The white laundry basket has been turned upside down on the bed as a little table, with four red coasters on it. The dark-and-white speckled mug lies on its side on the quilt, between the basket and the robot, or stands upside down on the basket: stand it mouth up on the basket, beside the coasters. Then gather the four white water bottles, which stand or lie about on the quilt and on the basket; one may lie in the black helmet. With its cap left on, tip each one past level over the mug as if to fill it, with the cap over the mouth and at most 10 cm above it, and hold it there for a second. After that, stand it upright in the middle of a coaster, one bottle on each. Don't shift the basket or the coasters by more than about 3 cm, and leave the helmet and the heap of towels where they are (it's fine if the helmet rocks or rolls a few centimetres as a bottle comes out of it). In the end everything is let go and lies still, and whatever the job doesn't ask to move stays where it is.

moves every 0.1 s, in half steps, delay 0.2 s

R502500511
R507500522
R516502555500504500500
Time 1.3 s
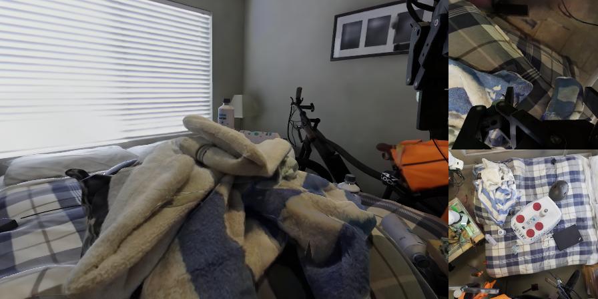C514 R551509294502599488470489405089e668424309

R524502585497508501500
R536502627494520501500
R548500655489532502500
R557500671484550501500
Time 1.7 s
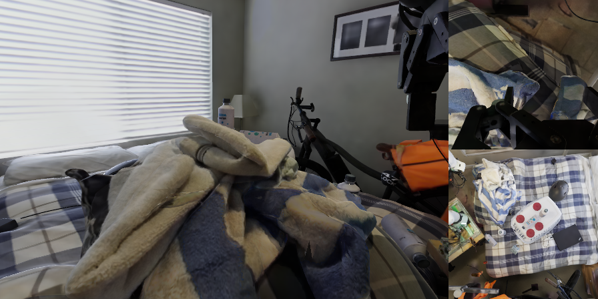C514 R552510303502599486465487407089e670424309

R563500675478562500500
R563500668473576496500
R562500660470586494500
R557500649466596489500
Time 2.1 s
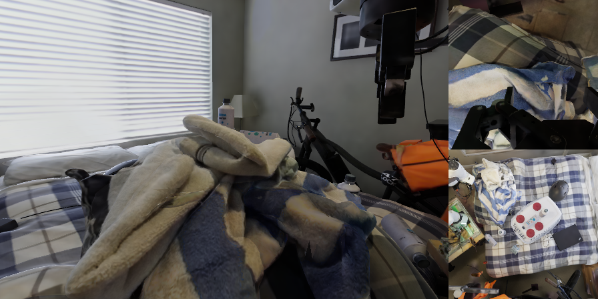C514 R559511330495597477440478423089e673426308

R551500640461600485500
R545500638458602480500
R540500642455600476500
R533496649455598474500
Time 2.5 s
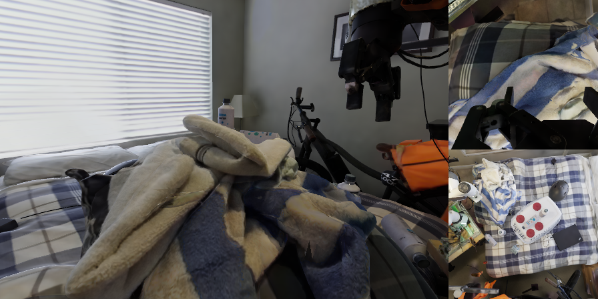C514 R568512353484593466410472465089e671425306

R530496657453596470500
R530500660452594467500
R531504663451592466500
R534512662450590463500
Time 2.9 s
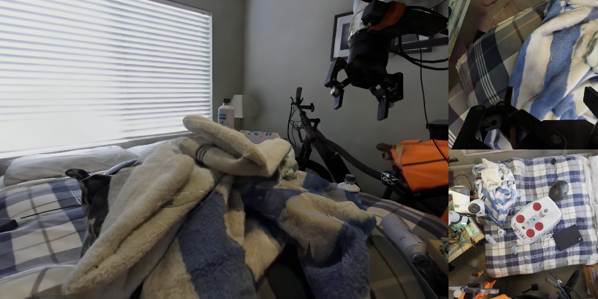C514 R575513375474587458404481518089e662422312

R535518663451588461500
R539526661452586460500
R542532661452584460500
R547542657452584460500
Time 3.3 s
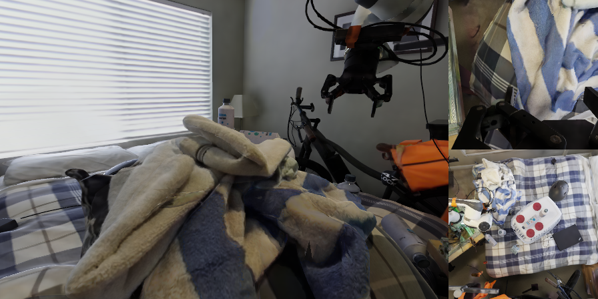C514 R582516398467582454422504562089e649421325

R550548656454584458500
R555558652455582456500
R559564650455580456500
R559572646455580456500
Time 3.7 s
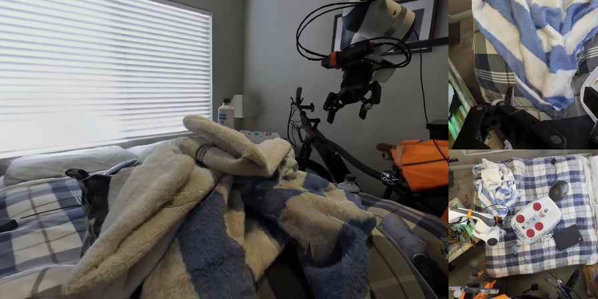C514 R591523419462580453458531586089e637424342

R563578644458580456500
R567586639459580457500
R569592636462580457500
R570594631464582458500
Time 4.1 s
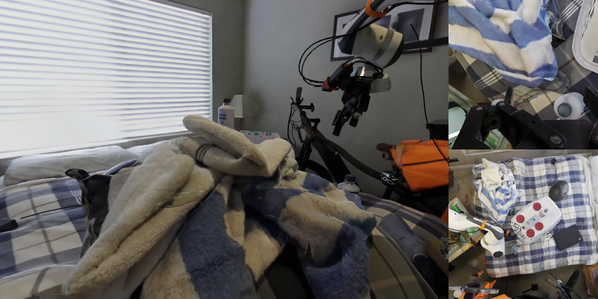C514 R601535438459579455504551586089e629433359

R571596632466582457500
R571596632468584458500
R572598635472584459500
R574602639477586462500
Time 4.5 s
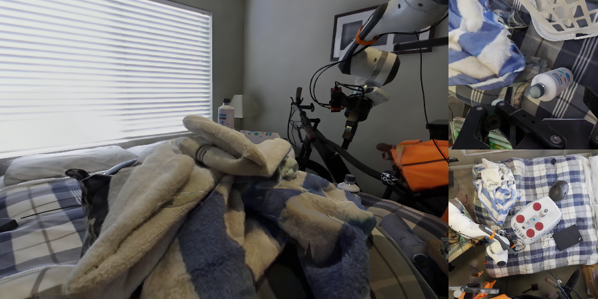C514 R613550455457581460549558565089e626445374

R576604640482588463500
R579608642486582468500
R579608642488578472500
R576604640492562480500
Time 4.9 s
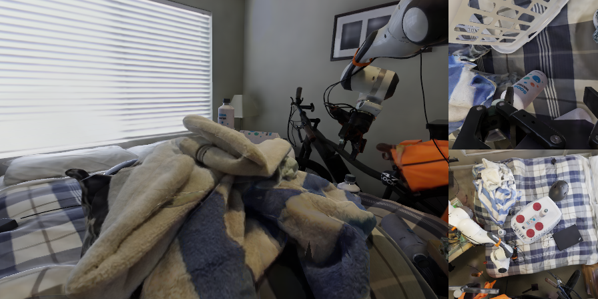C514 R624565472457585471580551530089e627459385

R573602636494550484500
R558584616497532491500
R544570598498520496500
R524546575498510499500
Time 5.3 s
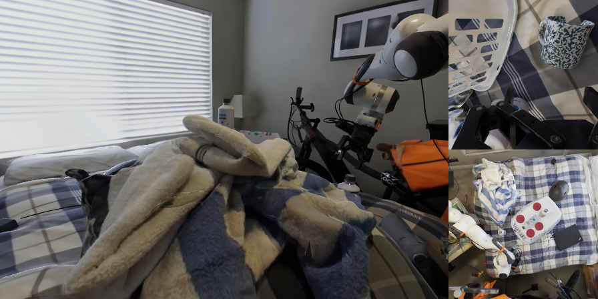C514 R636579488459589480590543504089e632474393

R510528556
R498510538
R492500526
R490494518
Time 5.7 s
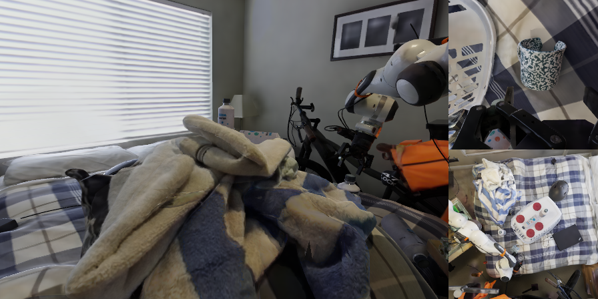C514 R641587496460590482591541500089e638486398

R491492513
R493492510
R494492508
R496494509
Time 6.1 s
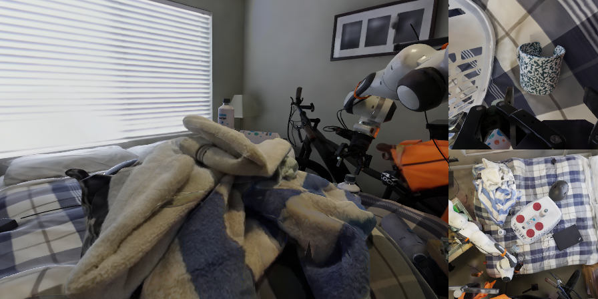C514 R640587497460590481591541500089e640489398

R496494509
R494496508
R494496505
R496498502
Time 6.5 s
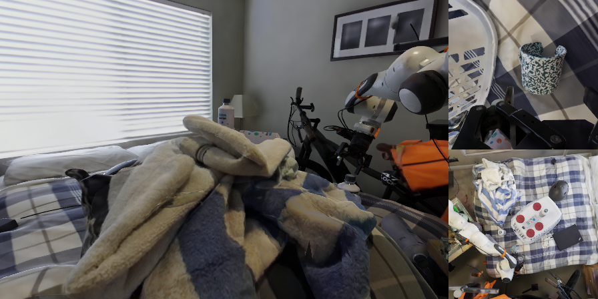C514 R640586498458589481590543500089e641491398

hold
hold
hold
hold
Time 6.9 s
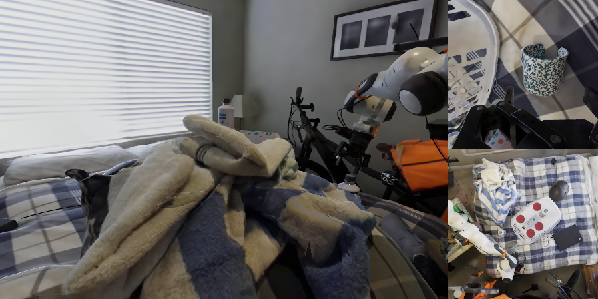C514 R640586498458589481590543500089e642492399

R496510495
R493520493
R482560487498502499500
R473594483498504496500
R462628478498506496500
R454646475499506494500
R455630476501504496500
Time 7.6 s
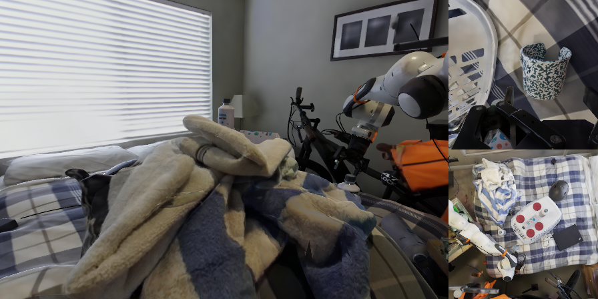C514 R636595496457588480590543498089e640496399

R461608483
R474572489
R482546495
R490526500e477506498
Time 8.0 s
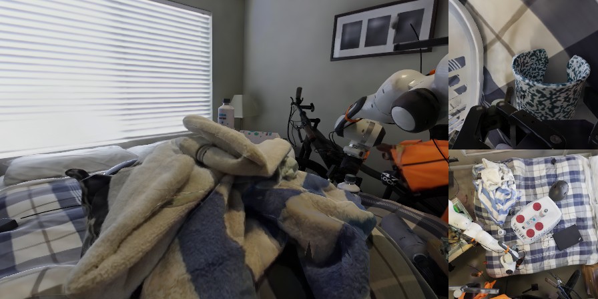C514 R629614492458588479590543497089e637503399

R496516502e478502497
R502510504503500495500
R504508501503498495500
R506506499503498495500
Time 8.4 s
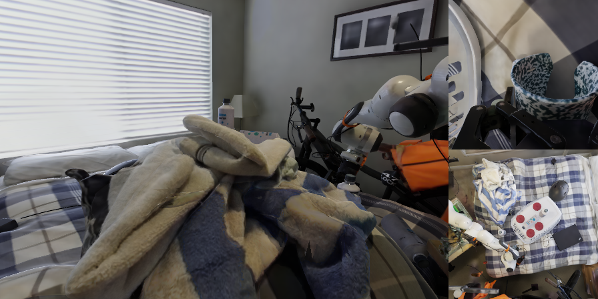C514 R627617492457588480590543495089e636505399

R507504500503498495500
R507504500503498495500
R506504499
R506504499
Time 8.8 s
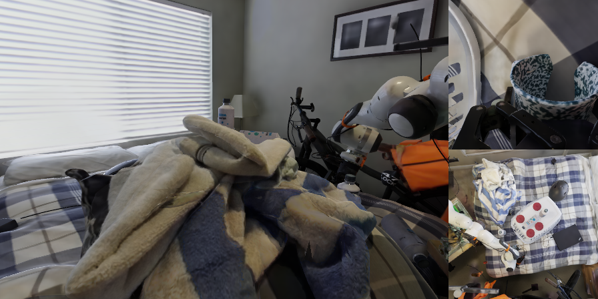C514 R628617492457588480590543496089e635506399

R504504498
R504502498
R504500498
R504498498
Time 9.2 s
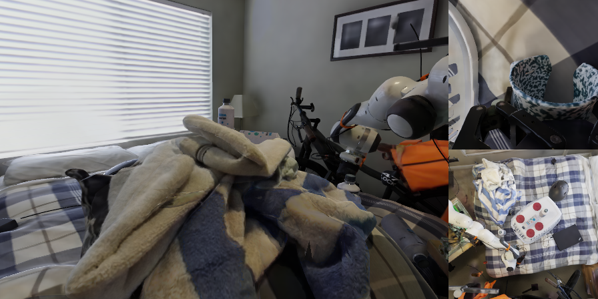C514 R628618492459589481591541497089e634506398

R504496498
R504496498
R502496497
R501496498
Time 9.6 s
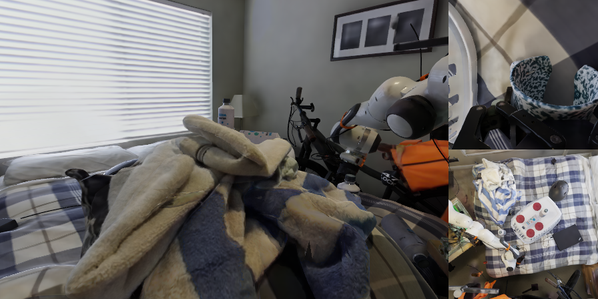C514 R628618492459589481591541497089e634505398

R500496500
hold
hold
hold
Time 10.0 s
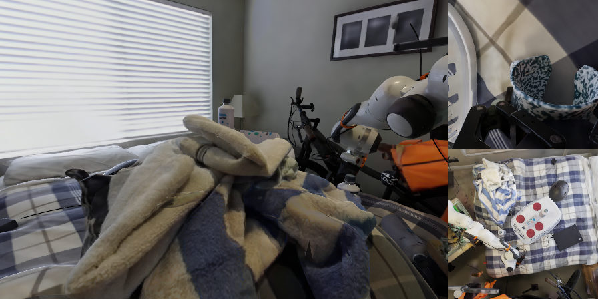C514 R628618492459589481591541497089e634505398

R498498499500500500460
R498498499500500500460
R498498499500500500460
R498500499500500500460
R497500501500500500460
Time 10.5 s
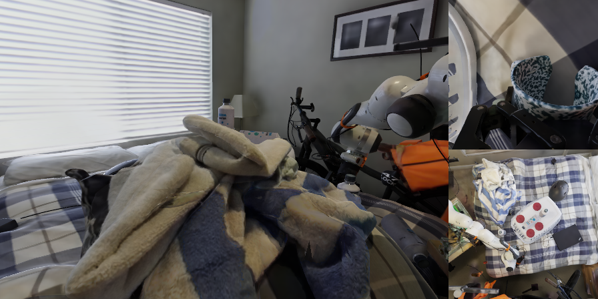C514 R628618492459589481591541497087e634505398

hold
R496494499
R494490498
R487474498
R480460498
R460422494501498503490
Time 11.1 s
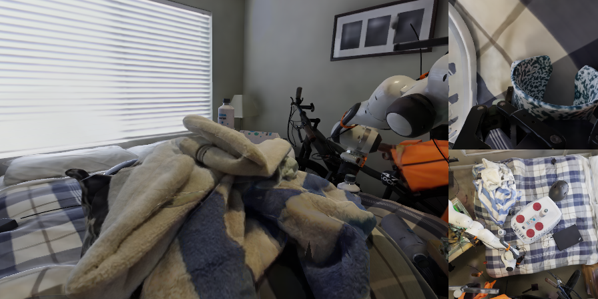C514 R628617492459589481591541497087e633503398

R446390490502498504490
R432358479509490518490
R424340466514482532490
R421334455525474549490e473346462
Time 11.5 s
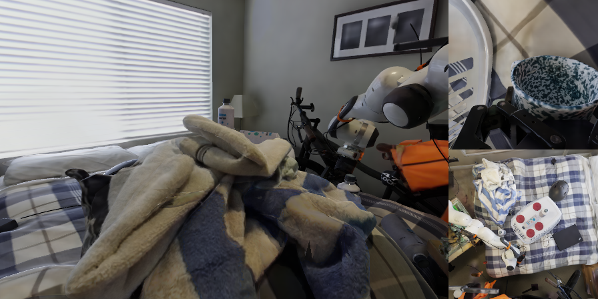C514 R621607491458589482590543500087e629494397

R418334446532470563490e495350458
R416336442541470570490
R416336439546472571490
R413332440551476567490
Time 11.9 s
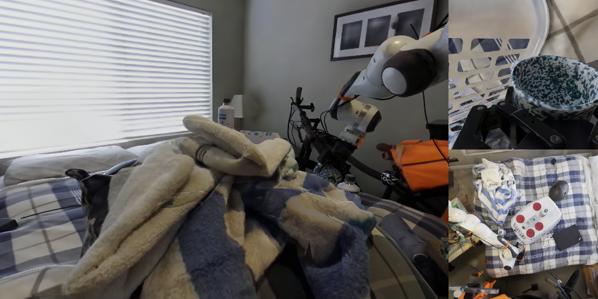C514 R610586487442580485577560521087e625476393

R411326443555480565490
R409322445559486558490
R409320445560490554490
R404324448561496545490
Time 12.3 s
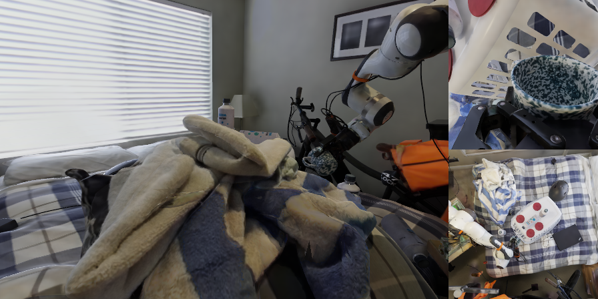C514 R597566479422562494552571548087e627459384

R399330452563502539490
R389340460565508533490
R381350464567512527490
R373368473565518518490
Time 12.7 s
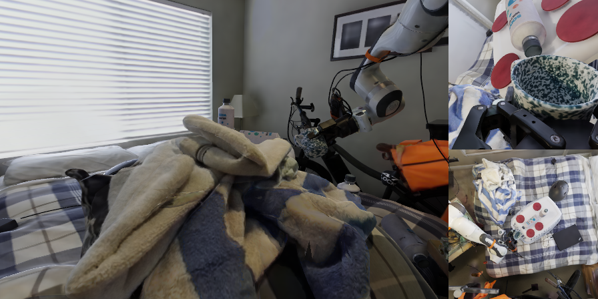C514 R580544471410544506535561571087e628443372

R366382480564522513490
R358406494562526509490
R356426505561528503490
R355450519556530497490
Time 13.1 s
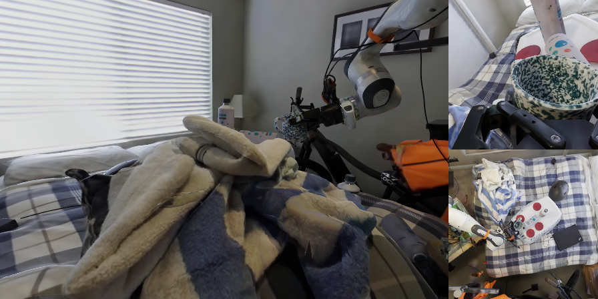C514 R557529465408532524536537586087e626433359

R355466531551532494490
R366476539541528494490
R375480550533524494490
R403488562524520497490
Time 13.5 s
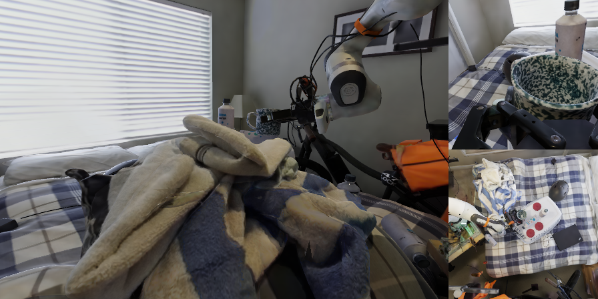C514 R534526461413526542547513588087e620431352

R425498570517518500490
R455508571510514502490
R477514569506512502490
R490510564505510503490
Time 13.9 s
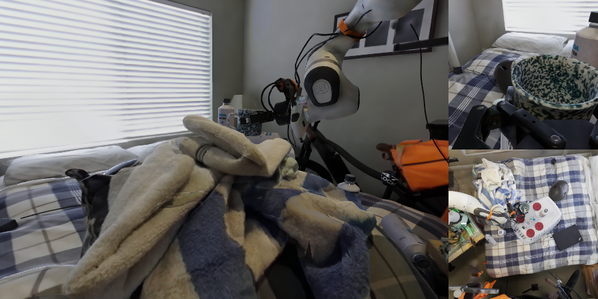C514 R521527461416524549551503586087e614433352

R494502561504510505490
R495490557503510507490
R495482557503508507490
R493478556504508508490
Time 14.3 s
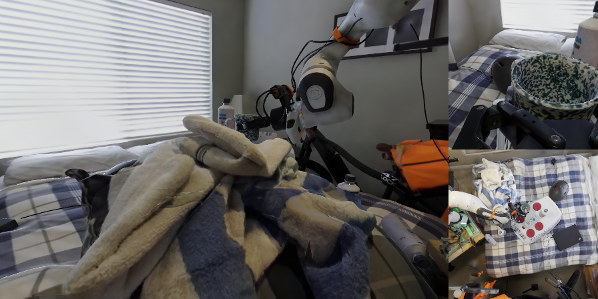C514 R521531462417526550552502586087e612435354

R493478556504508508490
R494478554504508508490
R495480550503508507490
R494482540504504505490
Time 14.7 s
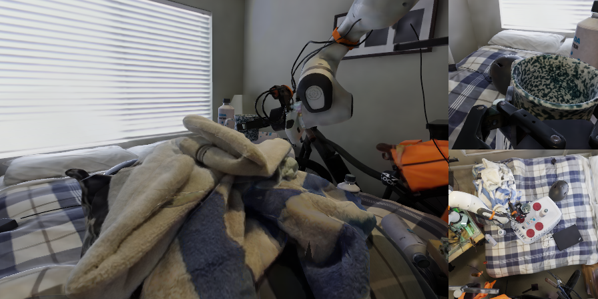C514 R521530464418525551553502585087e611436355

R495484525
R494490513
R496492502
R498496496
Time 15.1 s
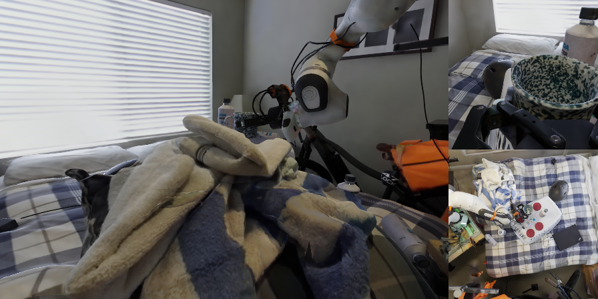C514 R520529469418523553555501584087e610438356

R500498493
R500498493
R502498494
R502500494
R502500494
R502500494
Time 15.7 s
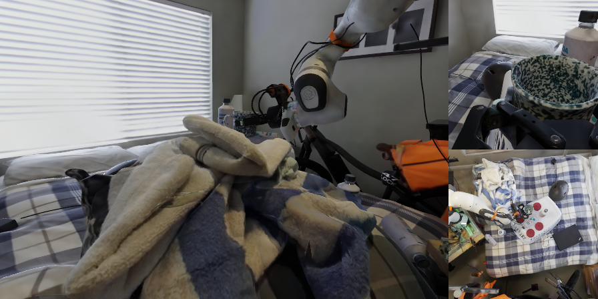C514 R520528469418522553555501584087e610438357

R502500494
R502500494
R502504494
R502506494
R502520497499500502490
R503534499
R502552504501504503490
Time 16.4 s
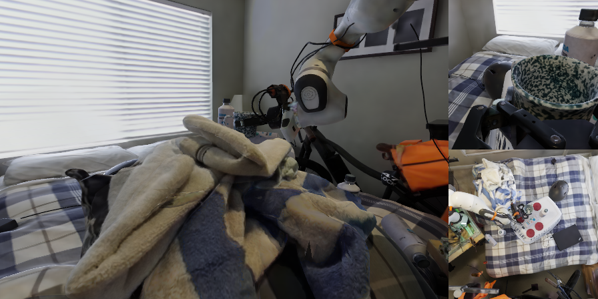C514 R520529469418522553554502584087e609438357

R503568509502504504490
R503566509
R505562511
R505546511
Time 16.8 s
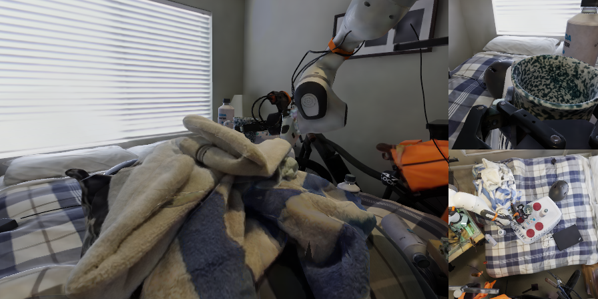C514 R520536468418521553555505583087e608441359

R504530512
R502516511
R501508513
R501504513
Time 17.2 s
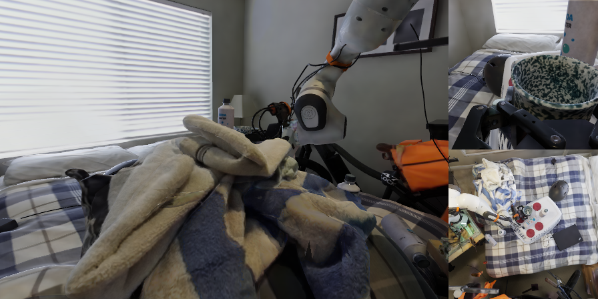C514 R520543468418521553555506583087e606443361

R501504513
R501504513
R499504512
R499504512
R499504509
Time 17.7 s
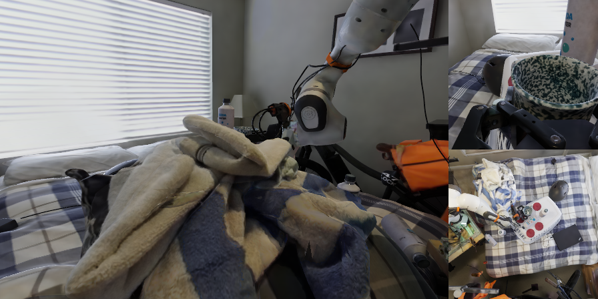C514 R520543468418520554555505583087e606444361

R497504508
R499504504
R499504502
hold
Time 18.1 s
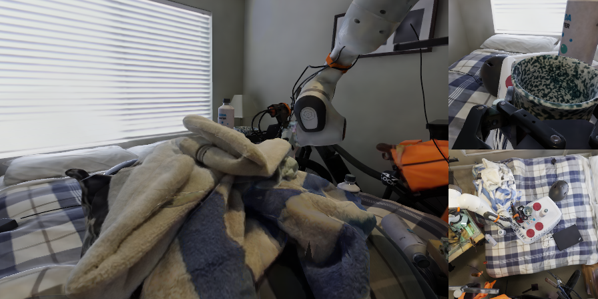C514 R520543469418520554556503583087e605444362

hold
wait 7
R501504498498500499514
R501504498
R501506498
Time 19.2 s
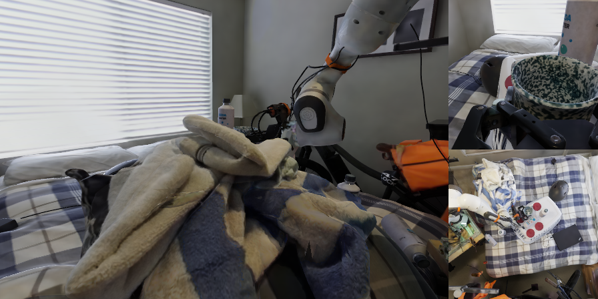C514 R520543469418519554556503583087e605444362

R501506498
R502502497
R504500498
R509496494
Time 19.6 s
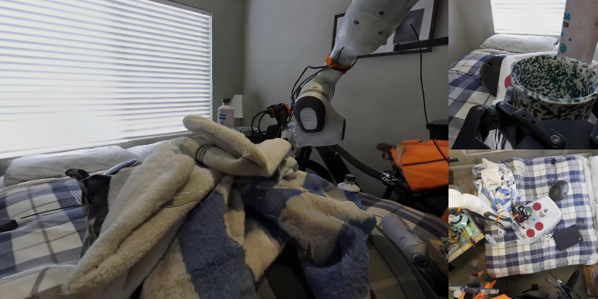C514 R520543469418520554556503583089e605445362

R515496489
R532492478
R547488467
R576478446497498498500
R602464427495496497500
R607446426489490488500
